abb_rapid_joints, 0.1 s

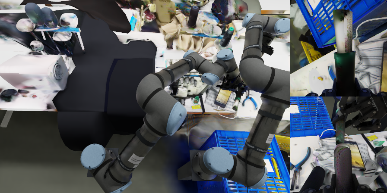R joints -109 -143 -39 -133 100 -189, 552 -568 159, -61 40 -68, 34 91 23, 27. L joints -135 -140 -58 -58 55 160, 399 -510 140, -27 -54 -80, 40 69 -61, 27. Camera -129 25 1067, 47 3 -88, 3 -100 -2
T_ROB_R: MoveAbsJ [-108.9,-143.4,-39.1,-133.4,100.2,-188.7], vmax, fine, tool0;
T_ROB_R: g_MoveTo 26.7;
T_ROB_L: MoveAbsJ [-134.8,-140.0,-58.2,-58.1,54.6,159.9], vmax, fine, tool0;
T_ROB_L: g_MoveTo 26.9;

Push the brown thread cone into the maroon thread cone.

T_ROB_R: MoveAbsJ [-109.2,-143.0,-39.8,-132.9,100.4,-188.5], vmax, fine, tool0;
T_ROB_R: g_MoveTo 0.4;
T_ROB_L: g_MoveTo 0.2;
